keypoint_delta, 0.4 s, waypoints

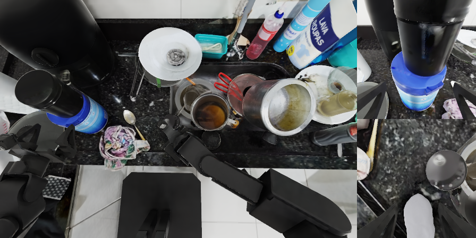R -26 592 79, -33 89 30, 68 0 73, 59. L -368 441 92, 2 34 94, 100 -1 -2, 99. Camera 624, -1 97 26, 100 1 0

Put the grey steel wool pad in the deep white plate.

R511514499500503490502503499
